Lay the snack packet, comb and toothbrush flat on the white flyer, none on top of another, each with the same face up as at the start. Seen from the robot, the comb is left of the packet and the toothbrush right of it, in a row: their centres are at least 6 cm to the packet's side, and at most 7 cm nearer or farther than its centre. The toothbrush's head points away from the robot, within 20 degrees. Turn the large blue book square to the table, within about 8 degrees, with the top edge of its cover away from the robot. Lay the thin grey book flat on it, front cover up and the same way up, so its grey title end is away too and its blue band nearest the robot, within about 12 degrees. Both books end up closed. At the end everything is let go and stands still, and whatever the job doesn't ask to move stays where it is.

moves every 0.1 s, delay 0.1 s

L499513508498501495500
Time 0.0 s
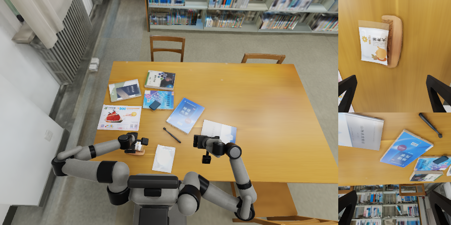C558 R554736355500582557400497505089e592733268 L445785361500600503497503400089e389698307

L495525516496501489500
L491526515497500491500
L495526510496501490500
L500525512496502488500
L495524515496500491500e502513508
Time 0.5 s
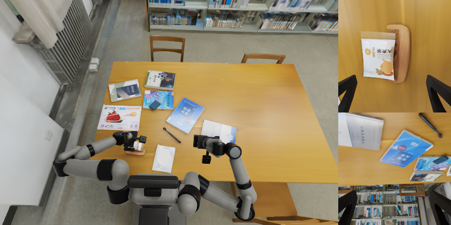C558 R554736355500582557400497505089e592733268 L445795368517599497492498400089e388703308

L500514505497500495500e502506506
L502509506499500495500
L501508509500501494500
L497511510499500495500
L498511505498500496500
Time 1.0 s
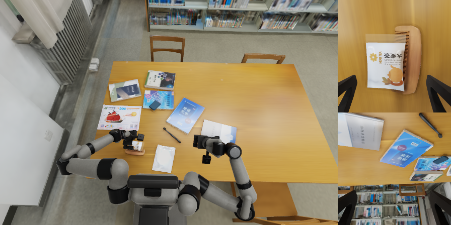C558 R554736355500582557400497505089e592733268 L444802372527596493490495401089e389708311

L501507504498500496500
L500506502498500497500
L499505502
L499505501498500498500
L499504502498500497500
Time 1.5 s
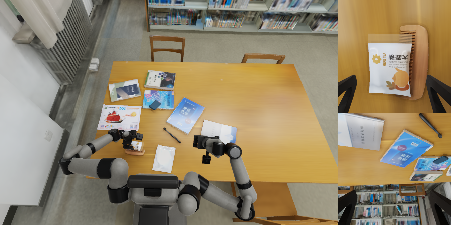C558 R554736355500582557400497505089e592733268 L444806374531595491489494401089e390711312

L498505502498500497500
L499504501
hold
hold
hold
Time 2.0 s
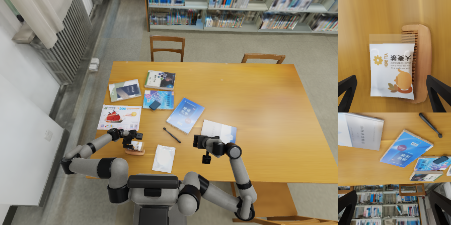C558 R554736355500582557400497505089e592733268 L444807375534594490488494401089e390713312

hold
hold
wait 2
L500511500
L501522502501499501500
L502525500
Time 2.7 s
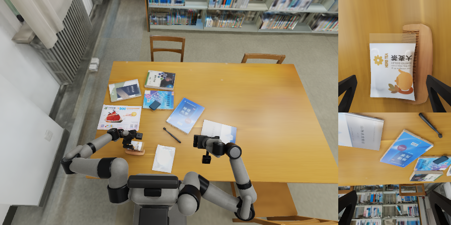C558 R554736355500582557400497505089e592733268 L443810375534593489489492401089e390714313

L503521501
L500514502
L501510502
L501505503
L500504503
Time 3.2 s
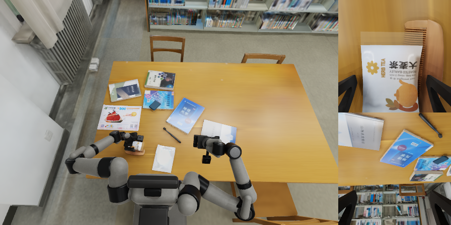C558 R554736355500582557400497505089e592733268 L444818374534593488489492401089e392720314

L500502503502500500495
L500501503502500500495
L500500503502500500492
L500500503502500500492
L499500504502500500492
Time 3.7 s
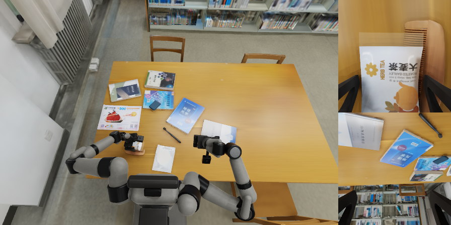C558 R554736355500582557400497505089e592733268 L444818374534593488489492401080e392720314

L499500504502500500492
L499500502501500501492
L500500501500500500492
L500500501500500500492
L500500500500500500492
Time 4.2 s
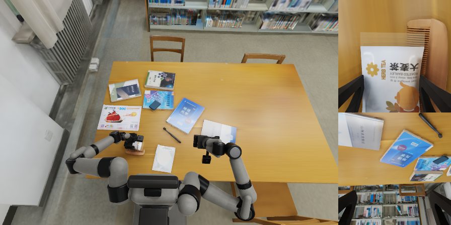C558 R554736355500582557400497505089e592733268 L444818375534593490489493401068e392721314

L500500500500500500495
L500500500500500500495
L500496499500500500506
L499492498
L500486498
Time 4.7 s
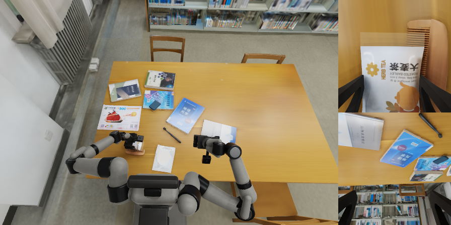C558 R554736355500582557400497505089e592733268 L444818375534593490488493401068e392720314

L498481500
L498473499
L498467498
L497478498
L497492499
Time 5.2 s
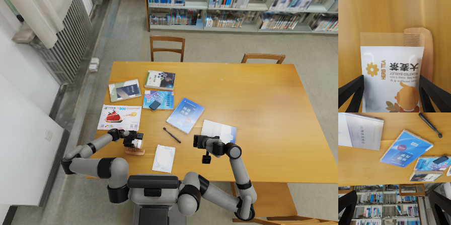C558 R554736355500582557400497505089e592733268 L445806376535593492488495401068e390714312

L499500496
L499501495497500501500
L499501495
L499501496
L499500498
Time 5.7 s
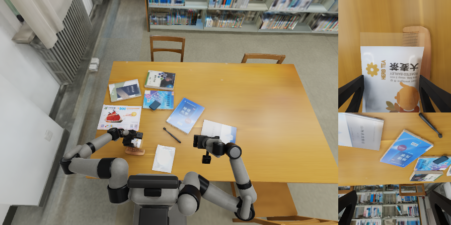C558 R554736355500582557400497505089e592733268 L444806375534594490489494401068e390712312

hold
hold
hold
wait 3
L493500512501491500500
L486500524501483500500
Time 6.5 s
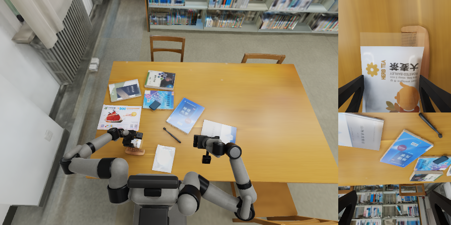C558 R554736355500582557400497505089e592733268 L443806375534594489491492401068e390712312

L482499533503480501500
L485499530503481500500
L487501527502481500500
L484501527502480501500
L484499529503481500500
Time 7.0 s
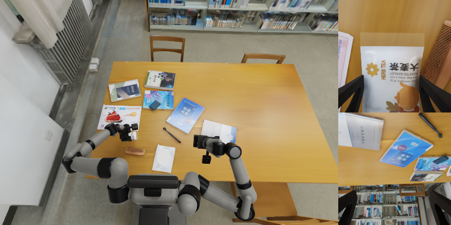C558 R554736355500582557400497505089e592733268 L434805389534594503525494403068e391714315

L485500528503481500500
L484501527502480501500
L485501527502481501500
L485500528502481501500
L484500528502481501500
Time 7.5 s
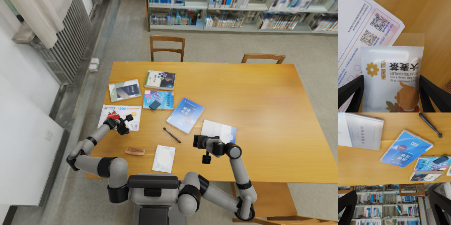C558 R554736355500582557400497505089e592733268 L425804403529594516558497418068e394719319

L486503527502481500500
L486506526502481500500
L486513525501481501500
L486517525501482501500
L493514517501489501500
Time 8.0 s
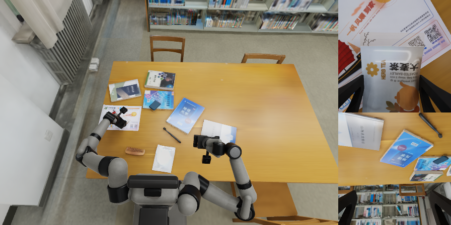C558 R554736355500582557400497505089e592733268 L416806417520594527582499443068e400726326

L494513514501492501500
L491511516502491501500
L490511515502491502500
L496509513502493501500
L497507511502495501500
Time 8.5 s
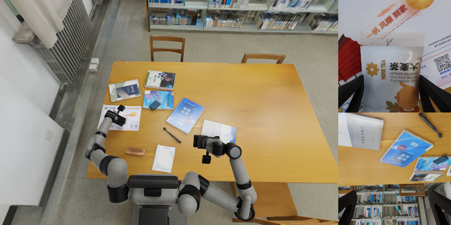C558 R554736355500582557400497505089e592733268 L412812423515594530591499458068e407731332

L498506507502497501500
L499507503
L499505503
L498507501
L497507500
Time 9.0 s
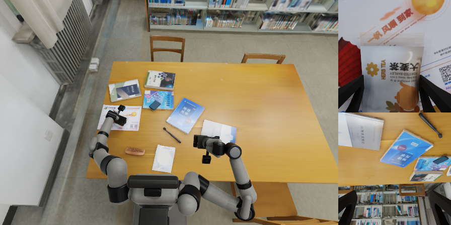C558 R554736355500582557400497505089e592733268 L412815425515594531592499461068e411733334

L498505501
L497504502
L497504502
L498504502501500501517
L498503502501500501517
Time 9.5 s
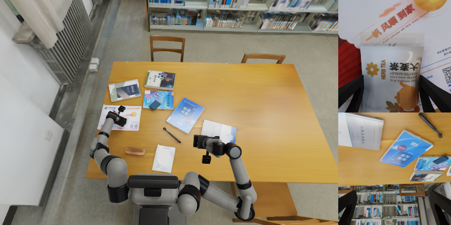C558 R554736355500582557400497505089e592733268 L412817424514594531592499461071e411734334

L499501502501500501510
L499499503
L500499502
L500500502
hold
